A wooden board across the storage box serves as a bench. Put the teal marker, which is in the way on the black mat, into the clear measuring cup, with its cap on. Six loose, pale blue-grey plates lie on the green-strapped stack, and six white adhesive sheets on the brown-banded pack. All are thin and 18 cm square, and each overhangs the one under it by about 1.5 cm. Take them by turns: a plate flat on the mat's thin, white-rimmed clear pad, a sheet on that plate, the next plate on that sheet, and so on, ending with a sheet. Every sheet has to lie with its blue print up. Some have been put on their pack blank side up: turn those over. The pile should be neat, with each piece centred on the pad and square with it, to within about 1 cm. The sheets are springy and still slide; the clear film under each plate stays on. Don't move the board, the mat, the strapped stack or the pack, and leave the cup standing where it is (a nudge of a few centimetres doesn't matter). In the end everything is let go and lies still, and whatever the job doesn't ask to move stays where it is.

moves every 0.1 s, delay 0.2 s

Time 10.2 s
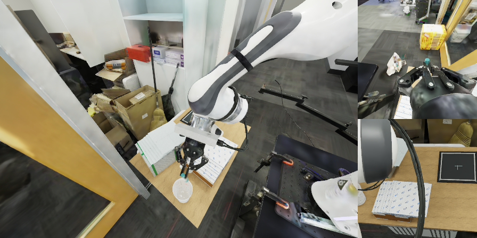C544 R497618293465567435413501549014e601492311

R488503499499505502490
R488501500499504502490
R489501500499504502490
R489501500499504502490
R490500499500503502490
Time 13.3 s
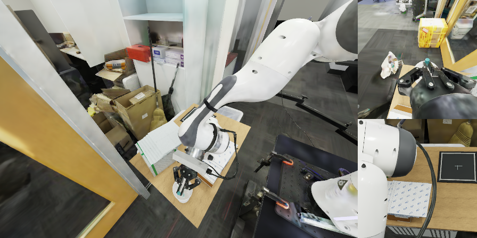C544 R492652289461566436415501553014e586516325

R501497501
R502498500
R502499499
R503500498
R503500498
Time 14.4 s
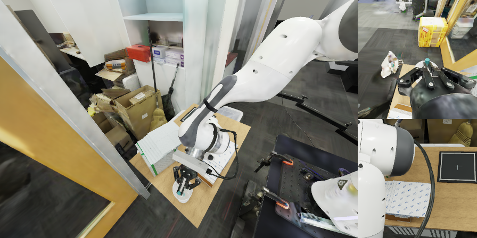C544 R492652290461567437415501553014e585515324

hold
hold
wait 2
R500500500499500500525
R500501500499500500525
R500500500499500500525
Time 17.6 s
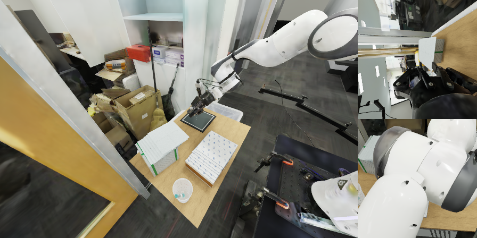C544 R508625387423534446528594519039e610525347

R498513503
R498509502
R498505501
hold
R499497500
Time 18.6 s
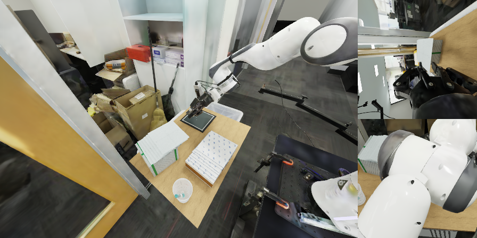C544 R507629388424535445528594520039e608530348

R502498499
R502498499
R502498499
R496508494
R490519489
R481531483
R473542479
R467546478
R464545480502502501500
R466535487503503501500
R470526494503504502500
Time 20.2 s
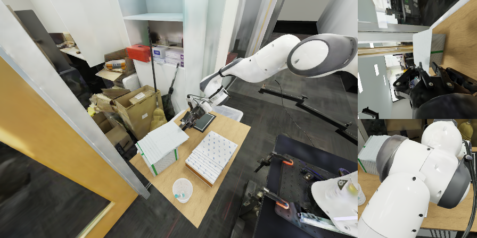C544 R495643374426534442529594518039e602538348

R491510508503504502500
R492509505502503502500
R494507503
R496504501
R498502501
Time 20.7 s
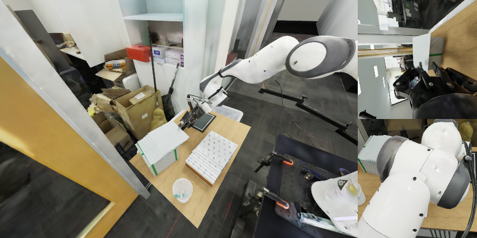C544 R494645376424534445528594519039e602539348

hold
R501499501
R502499501
R502499500
R502500499
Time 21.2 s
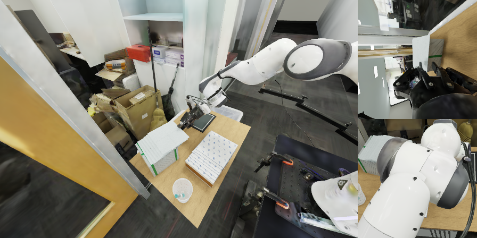C544 R492646377423534446528594519039e601540348

R502500499
R502500499
R502499499
R502499499
R501499498
R501499498
R501499498500499500461
R501499498500499500461
R501499498500499500464
R501499498500500500475
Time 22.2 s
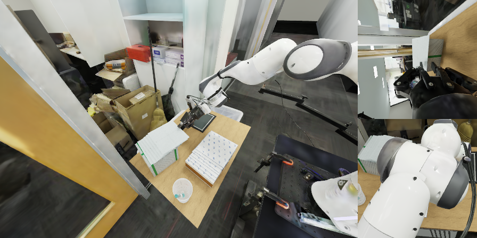C544 R493646377423534446528594520030e601540348

R501499499500500500486
R502499499500500500493
R501485499500500500494
R501471499500500500494
R507446504
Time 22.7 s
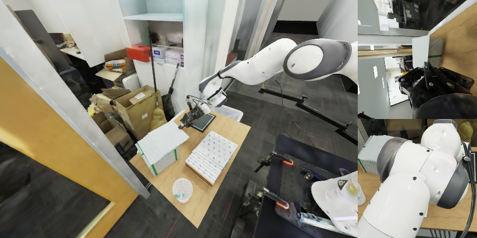C544 R493646377423534446528594520006e601539348

R514425509499501499494
R533423524499511495495
R550429537499520491500
R561451542500530488500
R565471541500537486500
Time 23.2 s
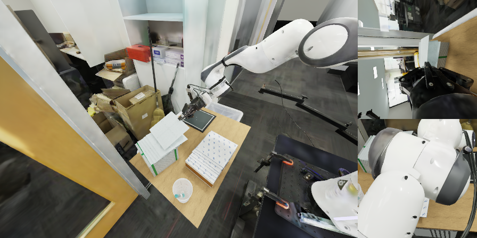C544 R496624385421536451531593520003e606525344

R564491536499540486496
R561504531499541487496
R557516530499542489496
R554523530500542492496
R550532529500541494496
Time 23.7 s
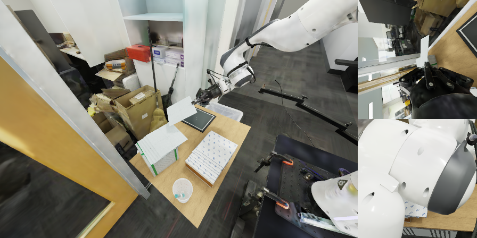C544 R516618403412547491547588501003e615506336

R547538529501541496496
R544548530501539499496
R541559533502538500496
R535569531501527500496
R528575527501517500496
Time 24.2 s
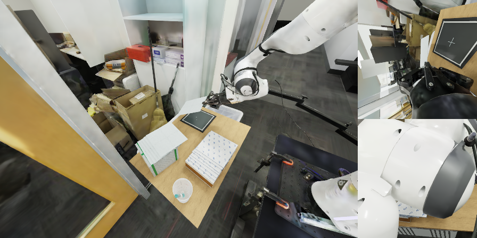C544 R535630416424551540545586475003e616504335

R512564522501508501496
R502553518501504502496
R495533514
R492517511
R492507509
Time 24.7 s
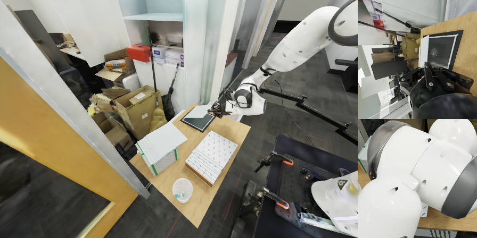C544 R546652422434552554540586468003e615516344

R492502507
R493502505
R494503503
R495504501
R497504500
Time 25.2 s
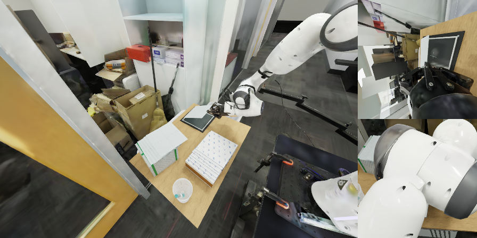C544 R545654424434550555539586468003e615520346

R500502500
R501501500
hold
hold
hold
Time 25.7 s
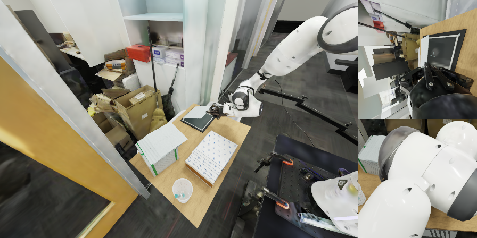C544 R544655424433550555538587468003e616521347

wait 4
R500504499500501499496
R500510498
R499515497501502498496
R499519497
R497516498
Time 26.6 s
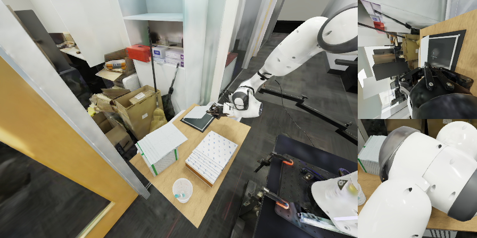C544 R545656424434550556538587468003e616522347

R496511500
R496506502
R497503502
R497502502
R497502501
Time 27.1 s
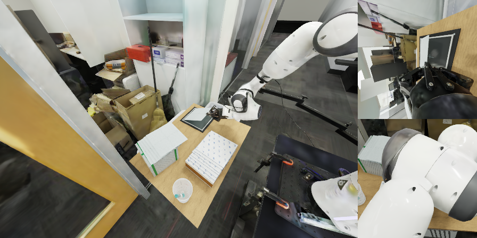C544 R545660423435551557539586467003e615524348

R499503501
R500502501
R502502501
hold
hold
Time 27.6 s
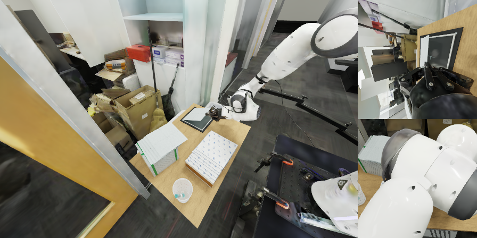C544 R544660424435550557539586468003e614525348

hold
hold
hold
R500502499499500501536
R500505499499500501536
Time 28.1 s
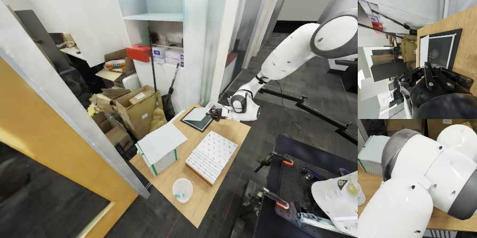C544 R544660424435550557539586468003e614525348

R502514497499500501536
R504523496499500501530
R506528496499500500521
R506531496500500500511
R511524492
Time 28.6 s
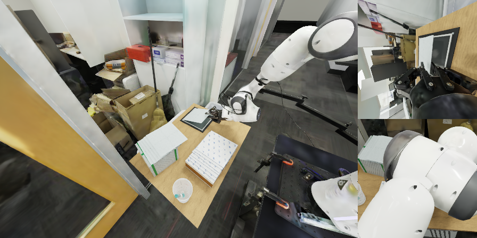C544 R545664423435550557539586468033e614527349

R516516488
R520496481
R521478474
R519468457500496500500
R515462441499493499500
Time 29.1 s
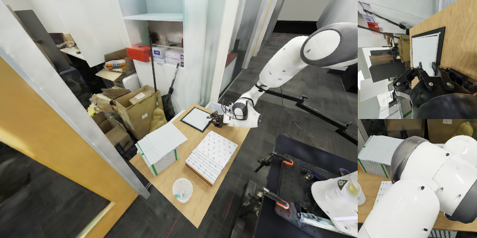C544 R549672420436551557539586467040e615531351

R510465437498480498500
R508469439496469497500e531461487
R508474449496462497500
R511479458495460497500
R511483462495459498500
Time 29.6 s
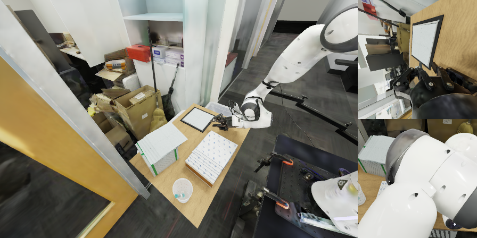C544 R551665403426553542547585475040e620521348

R510487463495459498500
R507488464495459501500
R507489467495459503500
R509491468495459506500
R511495470495459507500
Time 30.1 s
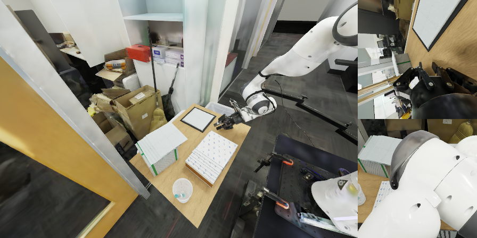C544 R554661390416554496554584500040e626519348

R511500470495459509500
R511504471494459510500
R512508467494462511500
R514511463494465511500
R513512466496476507500
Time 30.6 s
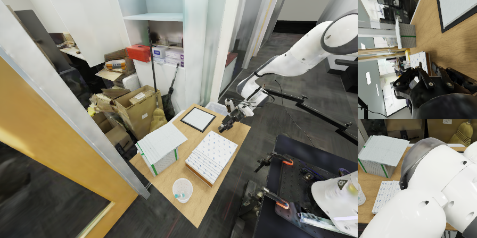C544 R557657377424542451537591521040e627525351

R512512471498485504500
R510507482500491502500e504508503
R509501491501494501500e506502501
R507497497501496501500
R506496499501497501500
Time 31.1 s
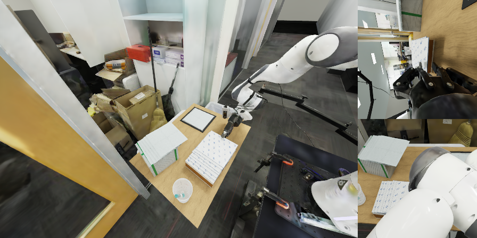C544 R559661366435534432525594523040e625534354

R505495499501497501500
R505495499501497501500
R504495500
R503495501
R502496501
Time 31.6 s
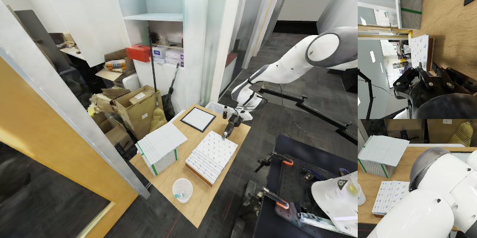C544 R560661365437535431525594525040e626535354

R501497500
R500498499
R500499498
R500499498
hold
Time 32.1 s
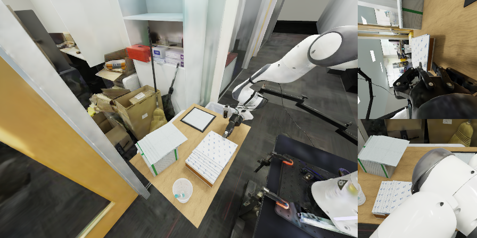C544 R561660366436534431523594525040e627534354

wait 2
R500501498500500500460
R500502498500500500460
R500502498500500500464
R500502499500500500474
R500502499500500500485
R500502499500500500495
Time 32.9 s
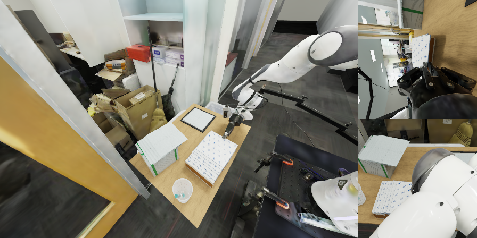C544 R561660366436534431523594525006e627534354

R500488499
R499475499
R498449501
R496427504
R492419516501511495498
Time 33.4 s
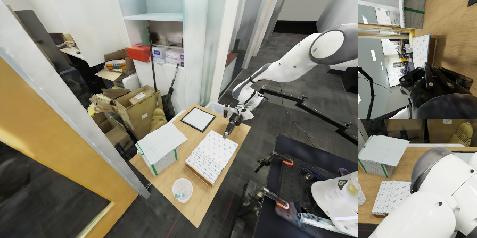C544 R561657366437533430522594525002e627531353

R488418526503521492498
R486438535503532490498
R487460540504539488498
R488483542503543489498
R489498542501544490498
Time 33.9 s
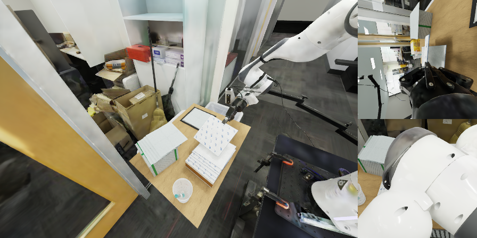C544 R556632375428539443531592524002e628512344

R489507543500544492498
R490511545500544493498
R490513547500544495498
R491514547501544497498
R491515547501543499498
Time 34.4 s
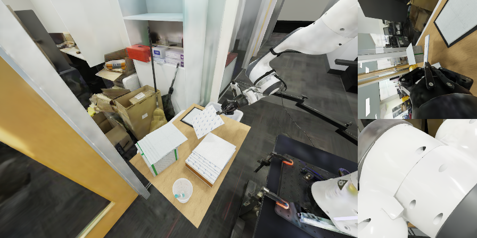C544 R551631392413548489548588505002e628502336

R492518546501543501498
R490526550501542503498
R488534554501541504498
R486546557501531503498
R485555557500522501498
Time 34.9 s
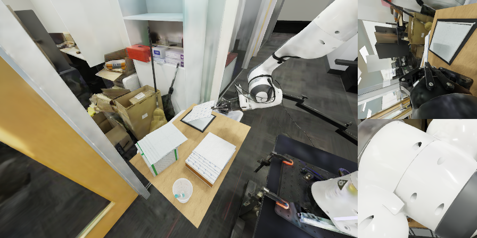C544 R546633409419544539540590482002e625503337

R489555547499513500498
R493552537499509499498e492553530
R497539524499506499498e496539521
R499527517499505499498
R500516512498504499498
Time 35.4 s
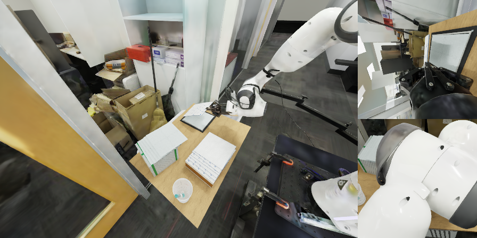C544 R542648423428541556533591475002e620517346

R501510510498504499498
R502508509498503499498
R502508507498503499498
R501508505498503499498
R500507503
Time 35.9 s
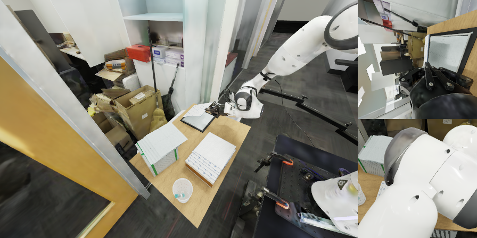C544 R542650425429541557533591475002e620521348

R499505501
R499503500
hold
hold
R501498500
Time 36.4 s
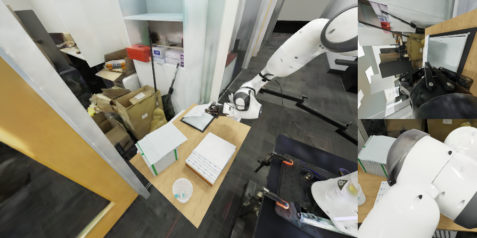C544 R542652426430543558533590473002e620523349

R501498500
R501498500
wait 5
R501509497
R502520495500501500498
R505531493
R508538492
R509537494
R509533497
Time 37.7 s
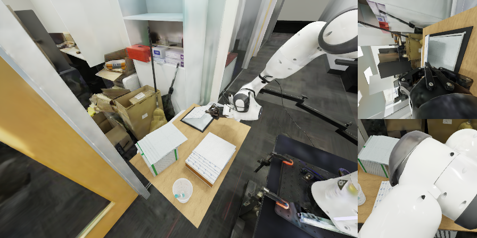C544 R543658423431544557534590471002e620525350

R506522501e505521509
R503513504503500501498e504515506
R500505505503500502498
R498501505502500502498
R496500503502500502498
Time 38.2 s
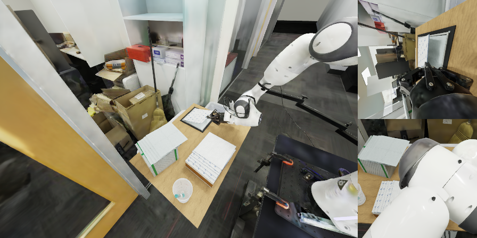C544 R546666422432545558534589471002e621531352

R496501502
R497502501
R499503500
R500502500
hold
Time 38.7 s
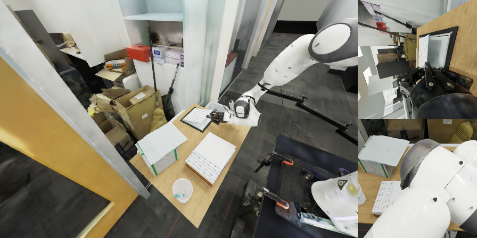C544 R545666423431543558533590472002e621532353

hold
hold
hold
hold
hold
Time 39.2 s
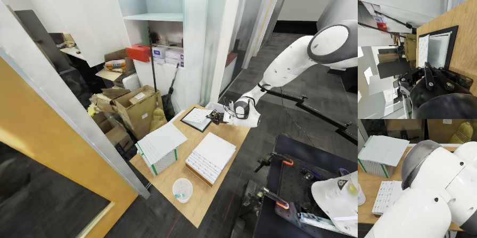C544 R545666423431543559533590473002e621532353

hold
R499499500500499500538
R499498501500499500538
R499504500500499500534
R500510499500499500524
R508513492500499500514
R515514487
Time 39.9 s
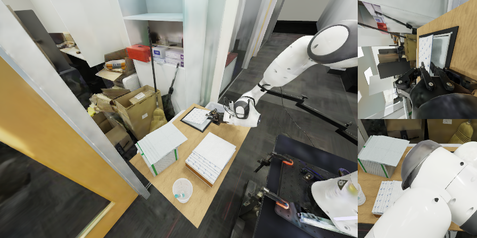C544 R545666423431543559533590473031e622533353

R514496482
R512476479e520474494
R493457471499491499500e516460487
R475442465498484498500
R464445460497473496500
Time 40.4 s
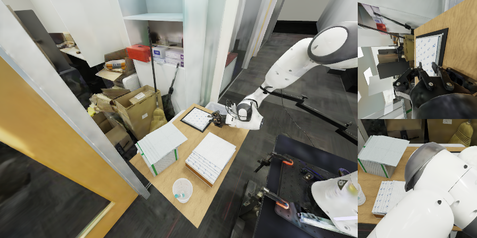C544 R548668420431542559533591473040e623532353

R460453458495466495500
R461465458495463495500
R464475461495463495500
R464482464496463496500
R463487467496463497500
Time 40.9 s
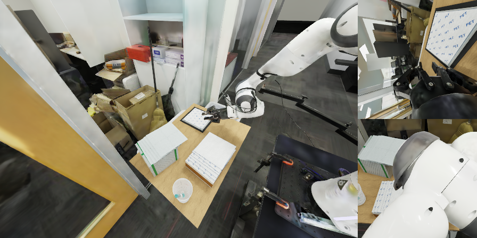C544 R534651407414543528541590487040e625522349

R459488469497463499500e483511502
R456489469497463502500e479518505
R455493470496463504500
R455497471496463505500
R449503468496466506500
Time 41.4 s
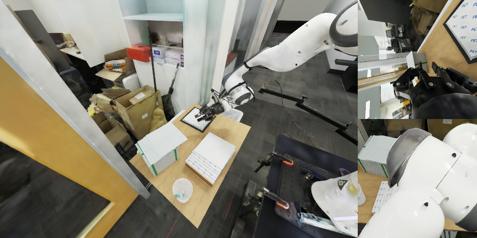C544 R519643394411543482542590509040e621522349

R442507465496470506500
R441515466497480503500
R444521469498488500500
R456520477498494499500
R467516484498498499500
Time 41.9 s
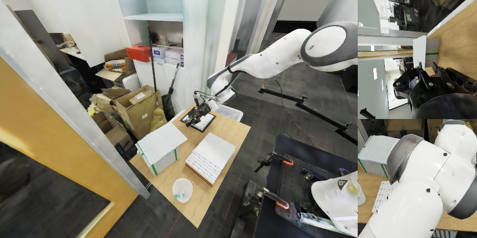C544 R500642379422534448528594520040e611534351

R481510496
R490505504
R494502508
R494501507
R495501506
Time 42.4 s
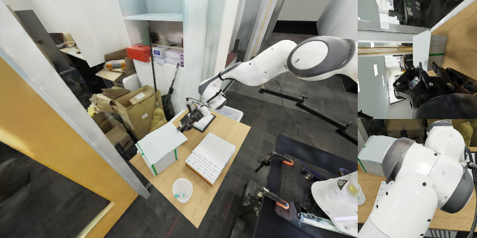C544 R492646372424533444526594520040e604541350

R495501505499501497500
R495502503
R496502502
R497503500
R498503499
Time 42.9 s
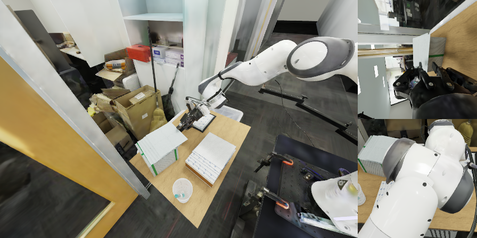C544 R491646374424534445528594519040e604542350

R499502499
hold
hold
hold
hold
